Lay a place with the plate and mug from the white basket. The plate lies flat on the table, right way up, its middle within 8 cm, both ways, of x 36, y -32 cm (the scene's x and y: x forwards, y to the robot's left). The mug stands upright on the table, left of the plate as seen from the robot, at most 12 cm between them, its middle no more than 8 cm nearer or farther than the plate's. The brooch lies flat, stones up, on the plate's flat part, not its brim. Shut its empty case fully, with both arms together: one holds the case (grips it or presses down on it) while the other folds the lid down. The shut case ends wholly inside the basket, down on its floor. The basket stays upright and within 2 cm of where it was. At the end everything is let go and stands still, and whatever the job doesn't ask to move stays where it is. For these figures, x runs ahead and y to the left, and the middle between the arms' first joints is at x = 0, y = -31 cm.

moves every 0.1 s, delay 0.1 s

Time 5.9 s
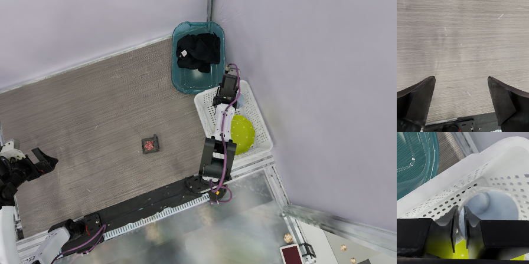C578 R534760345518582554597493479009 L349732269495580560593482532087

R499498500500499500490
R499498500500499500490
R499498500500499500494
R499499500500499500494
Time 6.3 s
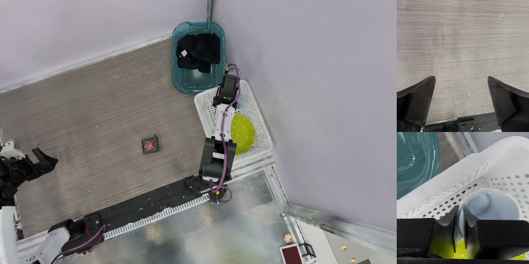C578 R534760345518582554597493479007 L349732269495580560593482532087

R499498500500499500494
R499489499
R499480499
R499469499
R499459500
R500446504503500499494
R501436506506501498494
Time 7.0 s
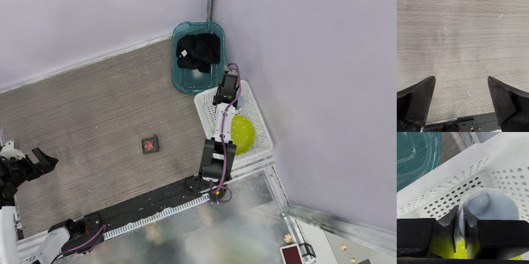C578 R533758343516585550598494480007 L349732269495580560593482532087

R500431505506501498494
R499432502506501498494
R498437500504501498494
R497442498504501499494
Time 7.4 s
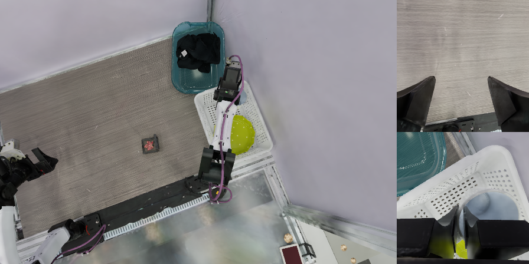C578 R533743344516584552598494480007 L349732269495580560593482532087

R497457499503501499494
R497469500503501499494
R497478501504501499494
R498480503504501498494
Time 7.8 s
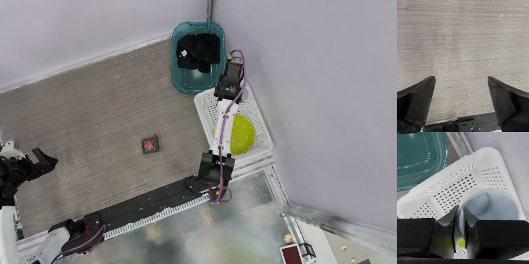C578 R533735342516585550598494480007 L349732269495580560593482532087

R499479507506501498494
R499478508507501498494
R500479508507501498494
R502484506506502498494
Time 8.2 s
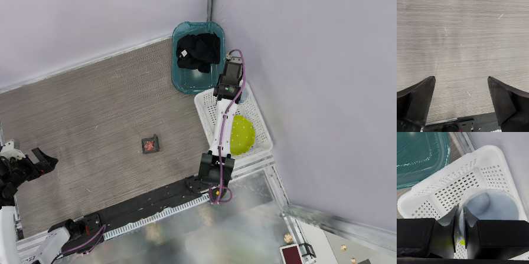C578 R532734342515585551598494481007 L349732269495580560593482532087

R503490504504502498494
R503497502
R503501502
R502501502
